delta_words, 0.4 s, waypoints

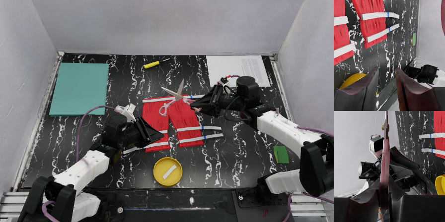R 114 732 480, -90 30 33, 25 95 -18, 9. L -18 823 402, 73 42 55, 51 -86 -2, 25. Camera 945, 2 85 53, 100 -2 0

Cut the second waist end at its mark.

R left 2 up 29 away 1 tipaway 7 tipleft 4 close 9 L left 23 up 45 away 18 tipnear 1 ccw 4 tipright 23 open 20
